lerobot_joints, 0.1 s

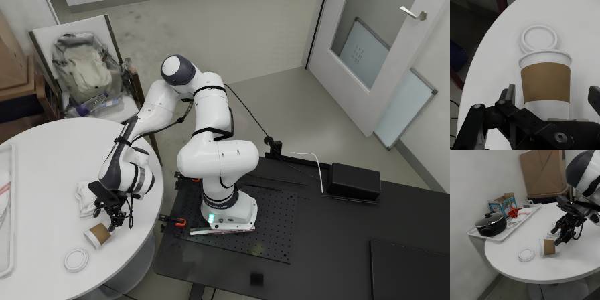R joints -70 71 63 -156 26 206 61, 429 165 82, 37 65 -66, 87 -49 0, 89. Camera -135 560 1254, 12 -58 -80, -98 -21 1
{"j1.pos": -70.2, "j2.pos": 71.3, "j3.pos": 63.2, "j4.pos": -156.3, "j5.pos": 26.5, "j6.pos": 205.7, "j7.pos": 61.5, "grip.pos": 100}

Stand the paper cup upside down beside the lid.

{"j1.pos": -67.5, "j2.pos": 74.4, "j3.pos": 60.5, "j4.pos": -153.9, "j5.pos": 24.4, "j6.pos": 207.7, "j7.pos": 61.1, "grip.pos": 100}
